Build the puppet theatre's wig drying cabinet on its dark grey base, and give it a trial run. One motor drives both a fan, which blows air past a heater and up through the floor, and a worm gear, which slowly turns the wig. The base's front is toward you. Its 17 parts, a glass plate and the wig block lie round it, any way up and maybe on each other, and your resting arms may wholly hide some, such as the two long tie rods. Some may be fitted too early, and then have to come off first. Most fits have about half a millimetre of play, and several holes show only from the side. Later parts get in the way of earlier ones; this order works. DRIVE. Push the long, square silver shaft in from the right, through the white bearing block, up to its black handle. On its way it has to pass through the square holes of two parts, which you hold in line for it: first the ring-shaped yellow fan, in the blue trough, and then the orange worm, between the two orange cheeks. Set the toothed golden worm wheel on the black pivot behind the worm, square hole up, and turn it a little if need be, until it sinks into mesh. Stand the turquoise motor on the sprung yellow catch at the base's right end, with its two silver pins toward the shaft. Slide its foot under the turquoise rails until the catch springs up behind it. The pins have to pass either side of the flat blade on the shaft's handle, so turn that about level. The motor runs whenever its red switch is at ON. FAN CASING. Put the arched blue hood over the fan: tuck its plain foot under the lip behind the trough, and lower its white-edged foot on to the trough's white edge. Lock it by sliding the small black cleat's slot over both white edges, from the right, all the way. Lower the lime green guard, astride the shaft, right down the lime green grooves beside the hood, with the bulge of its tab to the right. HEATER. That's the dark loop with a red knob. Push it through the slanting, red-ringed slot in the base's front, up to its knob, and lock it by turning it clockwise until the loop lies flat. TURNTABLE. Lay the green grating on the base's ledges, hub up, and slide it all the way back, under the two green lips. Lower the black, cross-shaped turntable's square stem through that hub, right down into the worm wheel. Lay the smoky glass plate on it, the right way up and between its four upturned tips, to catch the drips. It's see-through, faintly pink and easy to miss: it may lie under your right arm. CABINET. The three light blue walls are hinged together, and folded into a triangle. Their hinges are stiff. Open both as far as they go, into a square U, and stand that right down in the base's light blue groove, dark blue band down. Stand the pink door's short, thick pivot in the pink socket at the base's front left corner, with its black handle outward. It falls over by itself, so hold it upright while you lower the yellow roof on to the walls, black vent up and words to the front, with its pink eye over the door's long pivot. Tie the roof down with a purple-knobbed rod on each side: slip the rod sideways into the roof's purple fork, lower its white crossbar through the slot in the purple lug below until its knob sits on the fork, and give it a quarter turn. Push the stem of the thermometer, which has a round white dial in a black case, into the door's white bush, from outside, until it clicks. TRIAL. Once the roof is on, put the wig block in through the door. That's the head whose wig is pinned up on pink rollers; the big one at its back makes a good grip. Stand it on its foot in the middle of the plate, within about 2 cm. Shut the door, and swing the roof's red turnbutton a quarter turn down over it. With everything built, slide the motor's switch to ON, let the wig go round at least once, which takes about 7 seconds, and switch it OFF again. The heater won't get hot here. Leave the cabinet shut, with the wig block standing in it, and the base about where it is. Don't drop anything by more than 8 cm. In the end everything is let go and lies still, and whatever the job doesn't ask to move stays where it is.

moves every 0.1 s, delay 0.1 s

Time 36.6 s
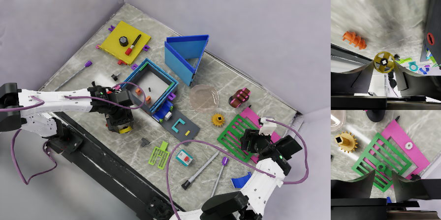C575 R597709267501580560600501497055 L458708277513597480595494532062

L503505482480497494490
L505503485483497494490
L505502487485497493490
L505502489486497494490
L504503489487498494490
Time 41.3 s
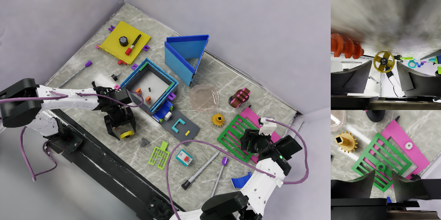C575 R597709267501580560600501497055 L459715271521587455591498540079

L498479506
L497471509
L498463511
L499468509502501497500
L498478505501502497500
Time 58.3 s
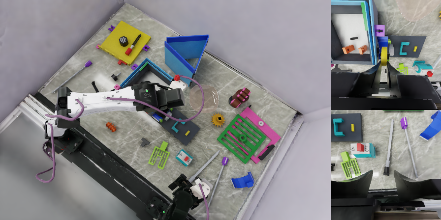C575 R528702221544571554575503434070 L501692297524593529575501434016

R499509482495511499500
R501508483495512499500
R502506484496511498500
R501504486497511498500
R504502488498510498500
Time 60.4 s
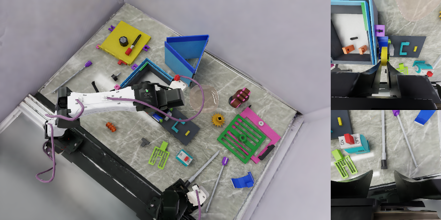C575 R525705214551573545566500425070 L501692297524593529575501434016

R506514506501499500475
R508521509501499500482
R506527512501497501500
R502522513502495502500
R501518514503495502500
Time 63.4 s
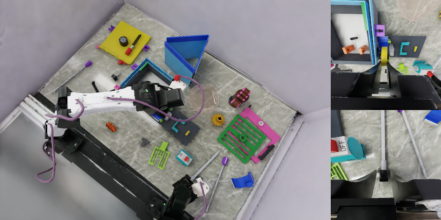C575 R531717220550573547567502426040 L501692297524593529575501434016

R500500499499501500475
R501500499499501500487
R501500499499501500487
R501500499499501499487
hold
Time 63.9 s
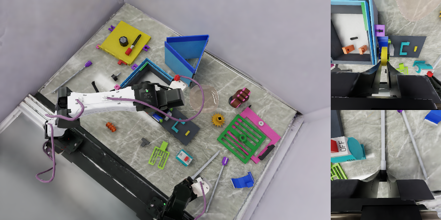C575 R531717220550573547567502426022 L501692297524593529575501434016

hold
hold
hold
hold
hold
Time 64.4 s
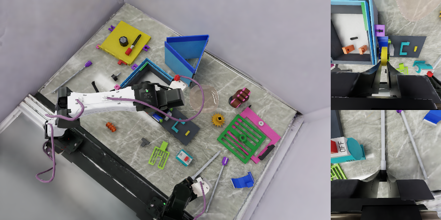C575 R531717220551573546567501425022 L501692297524593529575501434016

hold
hold
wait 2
R500487501500498501490
R500475503500496501490
R503461510501488501490
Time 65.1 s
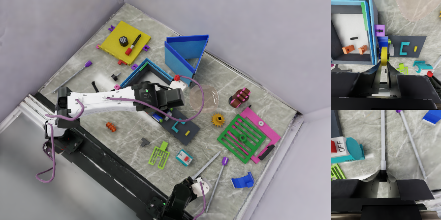C575 R531717219551573545566500425022 L501692297524593529575501434016

R506451519502480500490
R507450525502474500490
R505451529502467500490
R502454531503464499490
R502455533504462499490
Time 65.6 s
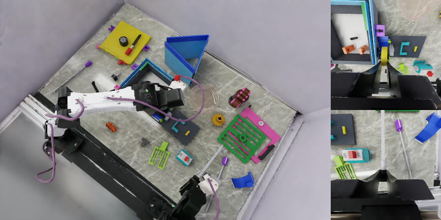C575 R535702222542575550577500436022 L501692297524593529575501434016

R502460533506462498490
R503465533506462498490
R503473532507463498490
R502476531507463498490
R503480532508463498490
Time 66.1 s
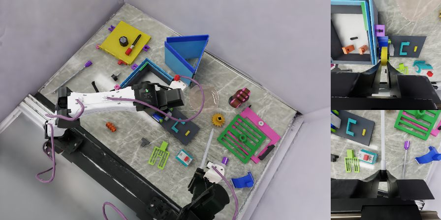C575 R538692231520578560594501467022 L501692297524593529575501434016

R503481531509464498490
R504483531510465497490
R504485531511465498490
R504488530511465498490
R504491530511466499490
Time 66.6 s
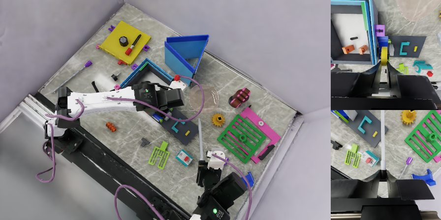C575 R541692239496578562600503502022 L501692297524593529575501434016

R504495529511466499490
R503498528511467500490
R503503527511467500490
R502507527511467501490
R501511526511469501490
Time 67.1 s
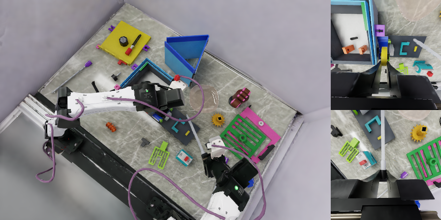C575 R545696247474578557593504537022 L501692297524593529575501434016

R501511524511472502490
R498507520511476502490
R496503519510479503490
R495499518510482503490
R494498517510485504490
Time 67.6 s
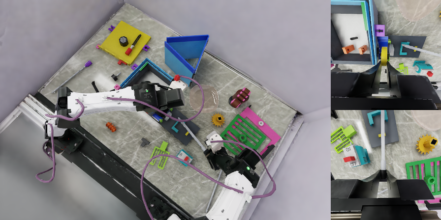C575 R549705252459577549579504561022 L501692297524593529575501434016

R493497515509488505490
R492495513509491505490
R491494513508491505490
R492493513508492505490
R493494513508492506490
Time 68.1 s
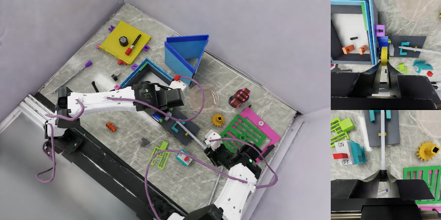C575 R550709254454577545571502570022 L501692297524593529575501434016

R493495512508493506490
R491494510507494506490
R491492507506496505490
R491491506505497505490
R491490506505498505490
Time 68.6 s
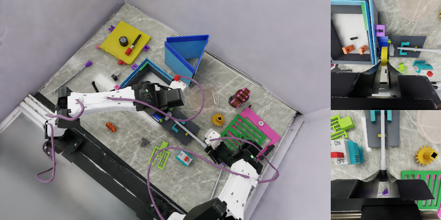C575 R551710256451576544567500574022 L501692297524593529575501434016

R492490506505499505490
R492490506505499505490
R493491506505499505490
R494492506505499504490
R495494505504500503490
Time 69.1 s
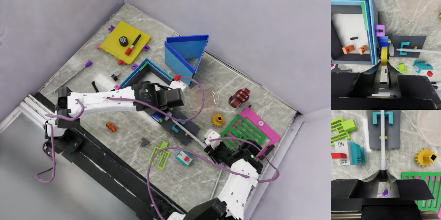C575 R550709256449574544566500575022 L501692297524593529575501434016

R497497503502500502490
R499498501
hold
hold
hold
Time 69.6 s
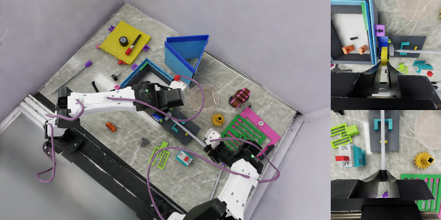C575 R548708257447571546566500575022 L501692297524593529575501434016

hold
R500499502
R498498503
R496497504
R494497505500500499490
R494497506
R494497507
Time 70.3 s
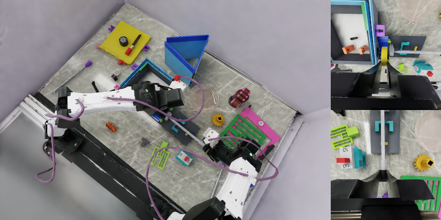C575 R547708259446571545564501577022 L501692297524593529575501434016

R495497507
R494497507
R495497505
R495497504
R495497504
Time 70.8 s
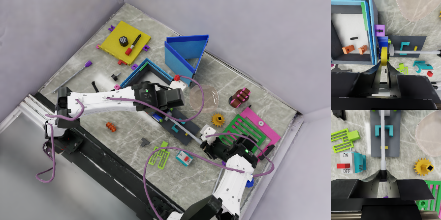C575 R544708261445571544564501577022 L501692297524593529575501434016

R496497502
R497497501
R498497499
R499498498
R499498498
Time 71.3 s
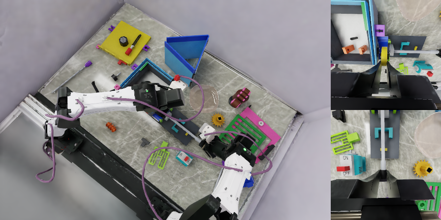C575 R543707262446571544564501577022 L501692297524593529575501434016

R499498498
hold
hold
hold
hold
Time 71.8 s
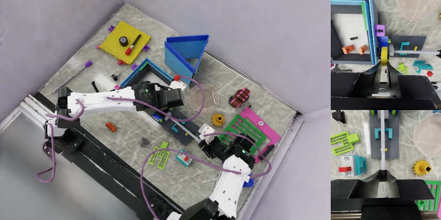C575 R543707262447571546565500576022 L501692297524593529575501434016

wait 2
L499505500499500500490
L499511500498500501490
L500515500
L502515500497500500490
L504516501
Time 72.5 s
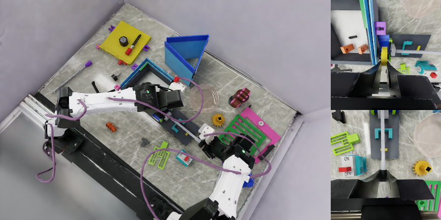C575 R543707262447571546566500576022 L500695297522593528575502434016

L504516501
L504512501
L505511501
L505510501
L504510502
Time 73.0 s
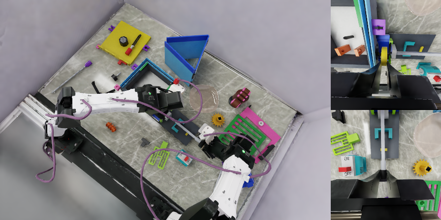C575 R543707262447571546566500576022 L500700296521594527575502434016

L504511501
L504510502
L505510502
L504508502
L504505502
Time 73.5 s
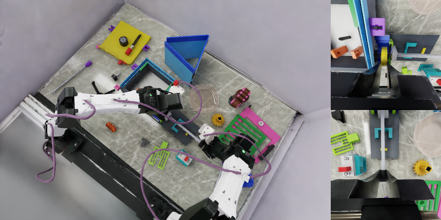C575 R543707262447572546566500576022 L500704296521594527575502434016

L503503502
L503502501
L502502501
L502501501
L502501501
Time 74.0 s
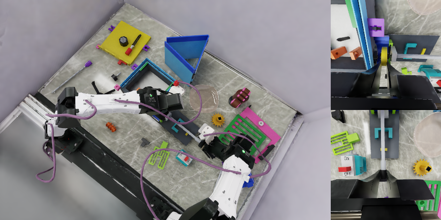C575 R543707262447572546566500576022 L500705297522594527575501434016

L501501501
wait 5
L500501501
L501501501
hold
hold
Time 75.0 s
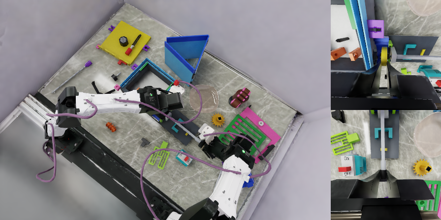C575 R543707262447572546566500576022 L501705297522594526575500434016

hold
L501498501
L501498501
L501498501
L501498501
L501498501
L501498500
hold
hold
L501498500
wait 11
L501497500499500499490
L501496500
L501496500
L501496501
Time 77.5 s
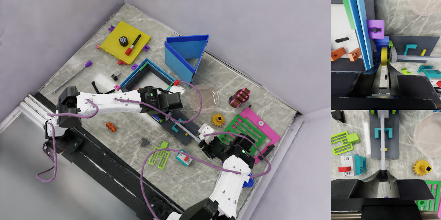C575 R543707262447572546566500576022 L501706297522594526575500434016

L501496501
L500496501
L500497501
hold
hold
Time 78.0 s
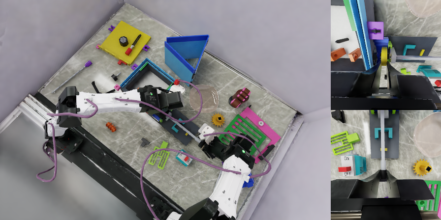C575 R543707262447572546566500576022 L501705297523594525575499434016

hold
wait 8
R497499503
R494498505501499502490
R491498508
R489498510
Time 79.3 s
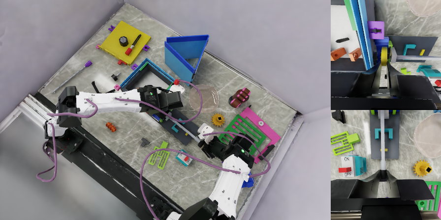C575 R543707262447572546565500576022 L501705297522594525575500434016

R487498512
R485498513
R486498511
R487497509
R489497508
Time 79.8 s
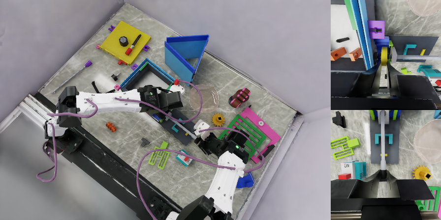C575 R539707266446572545565500576022 L501705297522594525575500434016

R490496507
R490496508
R490495508
R491495507
R493495505
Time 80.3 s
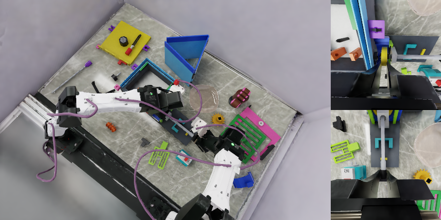C575 R536707268446571545565501576022 L500705297522594525575500434016

R495495503
R497495502
R497494502
R497494502
R497494502
R497494502
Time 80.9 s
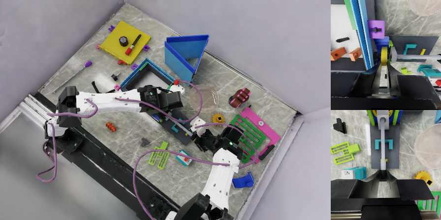C575 R535708269446571545565502576022 L501705297522594525575500434016

R498494502
R499494502
R499495502
R499495501
R499495501
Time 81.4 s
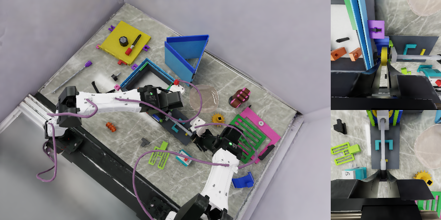C575 R535707269446571545565502576022 L501705297522594525575500434016

R499497501
R499498501
R498499501
R498499501
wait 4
L500500500500500500514
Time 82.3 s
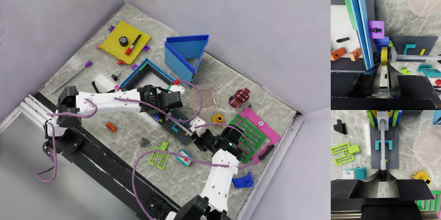C575 R535707269447571545565501576022 L501705297522594525575500434016

L500500500500500500509
L500500500500500500508
L497501499
L495501499
L494501499
